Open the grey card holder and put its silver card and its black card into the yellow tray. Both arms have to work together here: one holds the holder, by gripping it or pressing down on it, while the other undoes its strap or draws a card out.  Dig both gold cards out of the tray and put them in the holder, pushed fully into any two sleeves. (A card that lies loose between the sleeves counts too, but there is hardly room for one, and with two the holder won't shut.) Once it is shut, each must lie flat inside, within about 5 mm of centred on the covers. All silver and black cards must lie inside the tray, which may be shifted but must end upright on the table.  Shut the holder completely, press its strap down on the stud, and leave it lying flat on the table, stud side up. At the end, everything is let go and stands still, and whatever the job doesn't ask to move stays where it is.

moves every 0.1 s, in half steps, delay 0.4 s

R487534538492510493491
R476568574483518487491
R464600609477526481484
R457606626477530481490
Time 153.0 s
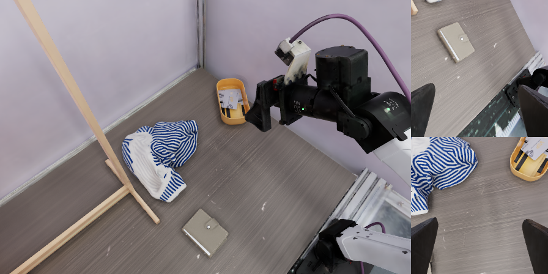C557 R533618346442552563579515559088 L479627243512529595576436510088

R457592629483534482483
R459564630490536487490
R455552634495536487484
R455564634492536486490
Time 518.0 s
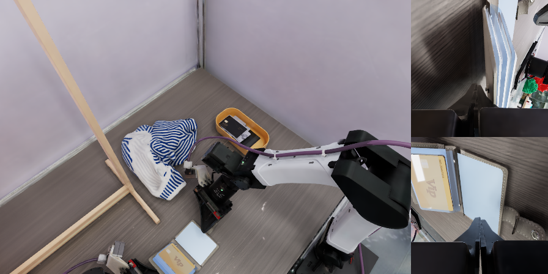C557 R499681293440570461548570553000 L482686268558551564538414534000

R498526504
R498526504
R499522503 L506488503496488505500
R501516502 L513478506493478508500
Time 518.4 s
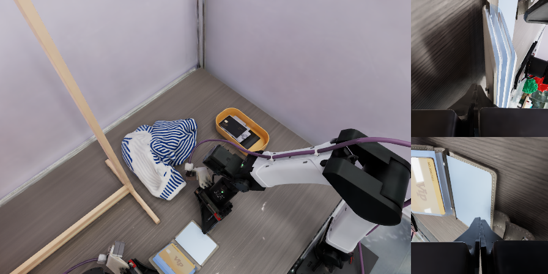C557 R500685293440570461548570552000 L482686268558551564538414534000

R501510502 L516466512489472513500
R503510501 L520458514487468517500
R504512500 L516458521484474516500
R504510500 L512468521478478515500
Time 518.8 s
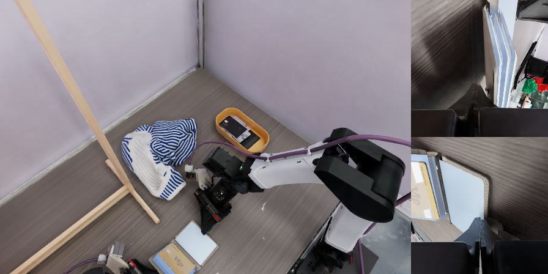C557 R499688293439569462547571552000 L482686268557551564538414535000

R504510500 L512476532475482517500
R504510500 L515478542474486519500
R515490510 L518490547473488520500
R523470519 L517508546471488521500
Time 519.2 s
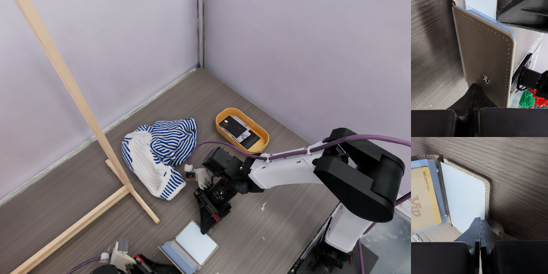C557 R499688293438569462547571553000 L487679271548556567540417540000

R539450535498502497531 L507538533465488523500
R547432549498500501531 L498554517460488523500
R542422552501496506527 L492552507463488524500
R545448550505496504520 L490546499466490524500
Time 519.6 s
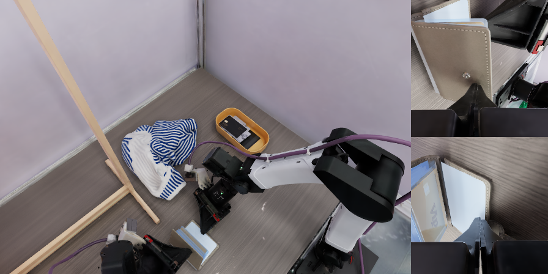C557 R499688294438569462547571552000 L491671281543562566545422544000

R540464537502492503518 L491542492467492526500
R531472526501490506513 L490542487468494525500
R518474520502490508500 L490538483474494522500
R506474510501492509500 L488542479475494521500
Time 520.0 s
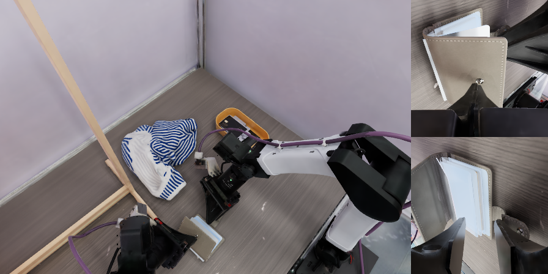C557 R506683301438569462550571549033 L493675287537573558550432554000

R498476501500492507500 L487542477478496522500
R491474501500494507500 L488536484481496520500
R489472502499496510500 L488536484484498516500
R488472503499496510500 L488534484486498515500
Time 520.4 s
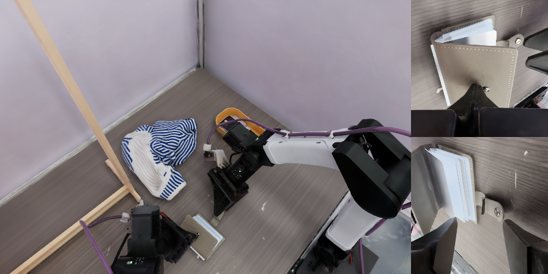C557 R511682306439570462551570550048 L493678288531580551553441561000

R488474503499498510500 L489530485489498513500
R492480502500498507500 L489532485489498513500
R496488500 L492534486489498513500
R498492501 L492534486489498513500
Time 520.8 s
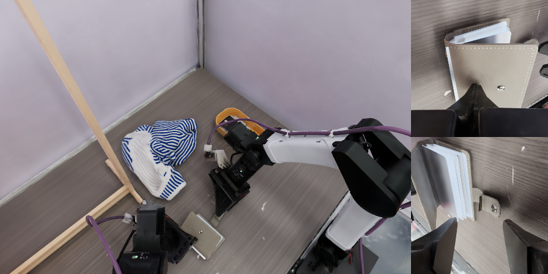C557 R512682306440570461550570551048 L493681288527584547555447564000

R498494501 L492532486491498512500
R499496503 L489530485491498512500
R499496503 L488528484490496510500
R499496503 L488526484490496510500
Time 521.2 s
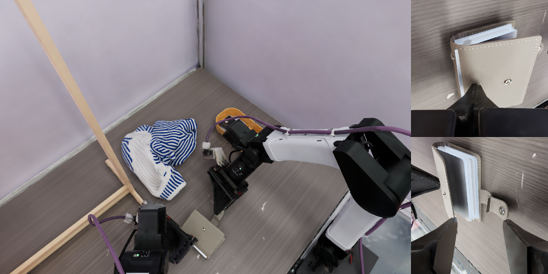C557 R511679306438568460547572551048 L493683288526585546556448564000

R498496501 L488526484490496510500
L488526484490498510500
L488526484490498510500
L488524484490498510500
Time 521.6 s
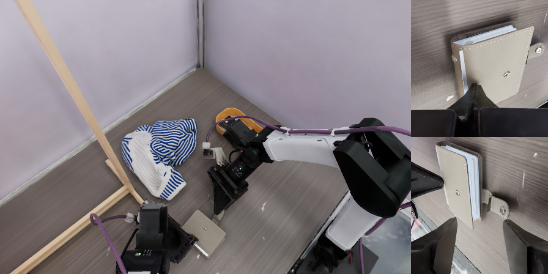C557 R511679306438568460546573551048 L493683288526585546556448564000

L487524482491498508500
L487524482491498508500
L487524482491498508500
L487524482491498508500
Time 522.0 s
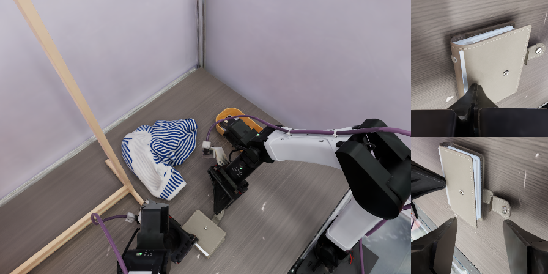C557 R511679306438567461546573551048 L494683288525585546557449564000

R508504507 L487524482491498508500
R512504514 L487524482491498508500
R519504521499498498500 L487524482491498508500
R519504526 L487524482491498508500
R516508516 L487524482491498508500
R511520503496494498500 L487524482491498508500
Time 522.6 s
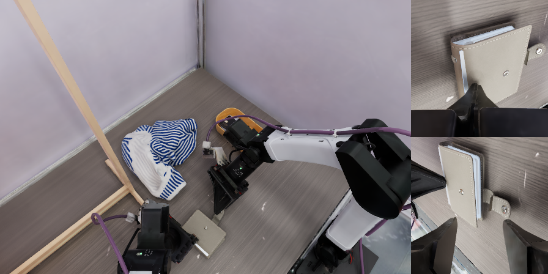C557 R511679306438567461546573551048 L494683288525585546557449564000

R508530493494494497500 L487524482491498508500
R505532493494496497500 L487524482491498508500
R502530492495496499500 L487524482491498508500
R499528491 L487524482491498508500
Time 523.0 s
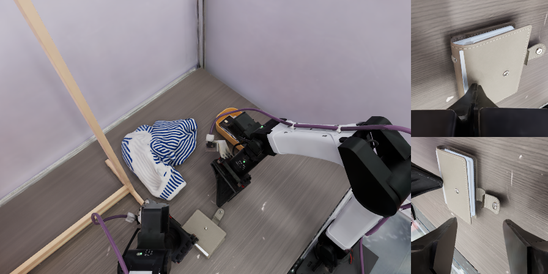C557 R513677311437568463546572552048 L494683288525585546557449564000

R498528489 L487524482491498508500
R499530487 L487524482491498508500
R502530487 L487524482491498508500
R504528486494498497500 L487524482491498508500
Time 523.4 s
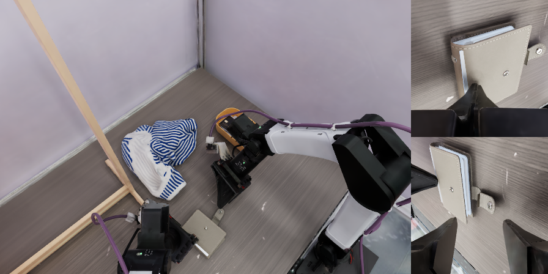C557 R513679310438568461546572552048 L494683288525585546557449564000

R505526485494498497500 L487524482491498508500
R506524483493498495500 L487524482491498508500
R506524483494498497500 L487524482491498508500
R506524483493498495500 L487524482491498508500
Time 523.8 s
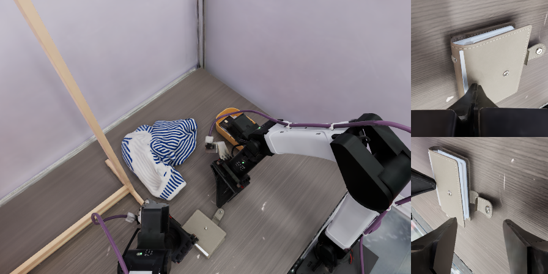C557 R512680311437568462545572553048 L494683288525585546557449564000

R505522485494500497500 L487524482491498508500
R503512489 L487524482491498508500
R500504496 L487524482491498508500
L487524482491498508500
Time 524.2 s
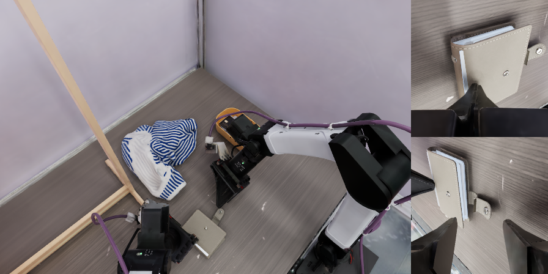C557 R513681311438568462546572553048 L494683288525585546557449564000

R498496501 L487524482491498508500
L487524482491498508500
L487524482491498508500
L487524482491498508500
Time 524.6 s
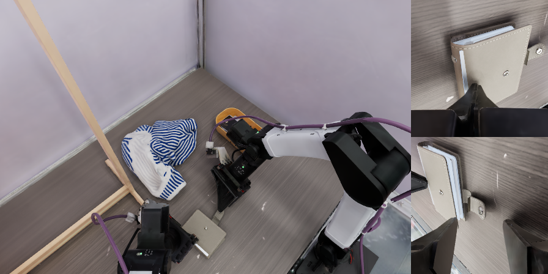C557 R513684309439568460547572551048 L494683288525585546557449564000

R493498492 L487524482491498508500
R487498485 L487524482491498508500
R481498479 L487524482491498508500
R478496478 L487524482491498508500
R478492482 L487524482491498508500
R480490489 L487524482491498508500
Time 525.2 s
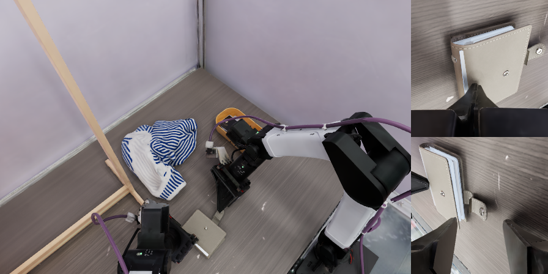C557 R513684309438568460547573551048 L494683288525585546557449564000

R483488494507502500500 L487524482491498508500
R483484494509502499500 L487524482491498508500
R482480492509502499500 L487524482491498508500
R485482497509502499500 L487524482491498508500
